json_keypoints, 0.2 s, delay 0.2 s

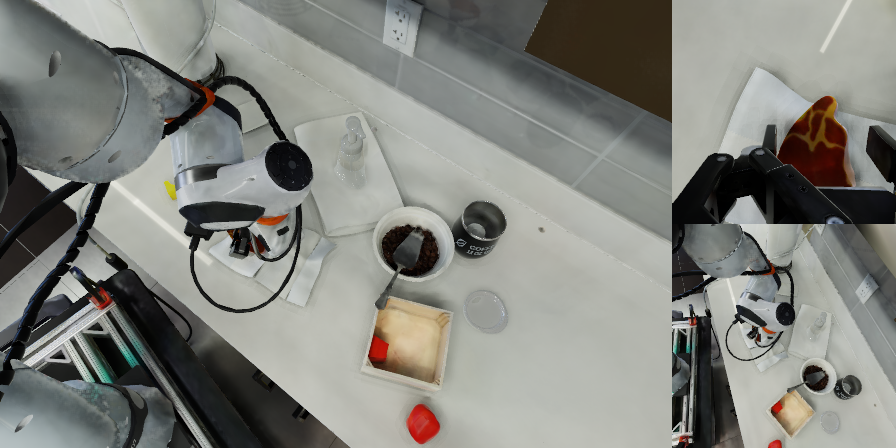R 346 169 36, -18 37 -91, 78 62 10, 65. Camera 242 -236 820, 29 33 -90, 75 -66 0
{"arm": {"points": [368.2, 124.5, 145.2, 313.4, 142.9, 31.9, 379.3, 195.4, 40.1]}}

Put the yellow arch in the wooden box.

{"arm": {"points": [368.8, 123.9, 146.7, 314.4, 142.6, 33.3, 379.8, 194.4, 41.4]}}
